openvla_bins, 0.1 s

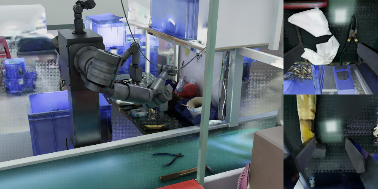R 109 138 2011, 0 94 34, -25 -33 91, 44. L -44 -48 2344, 0 94 35, 34 33 -88, 80. Camera 871, 0 -94 -34

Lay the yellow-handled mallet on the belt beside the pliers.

128 131 119 124 125 144 143 128 128 128 128 128 128 255
